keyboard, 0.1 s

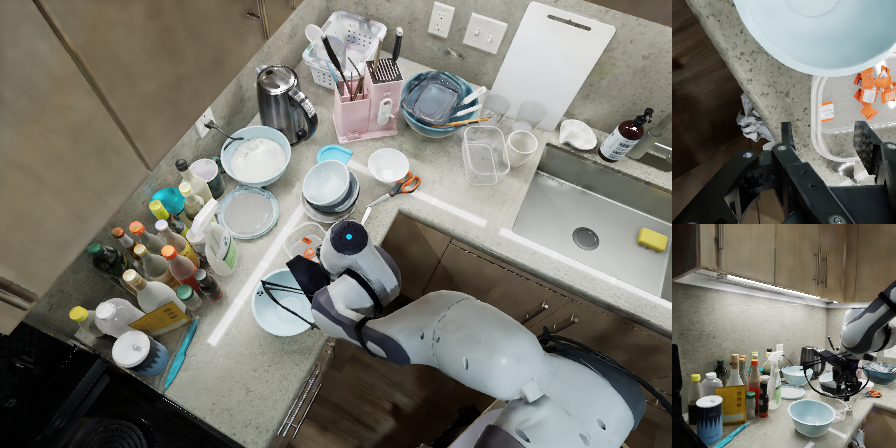R -5 1036 389, -9 99 14, -55 -17 82, 49. Camera 1331, 0 89 46, 100 0 0

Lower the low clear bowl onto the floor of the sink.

> d1 f10 w6
